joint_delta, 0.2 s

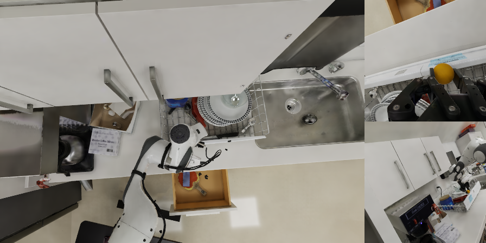R joints -8 47 -9 -69 -5 118 -10, 731 -226 172, -2 -18 -98, 5 98 -18, 40. Camera 670 -182 1167, 16 3 -99, 19 -98 1

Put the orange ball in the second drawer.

R503410491360521512566499
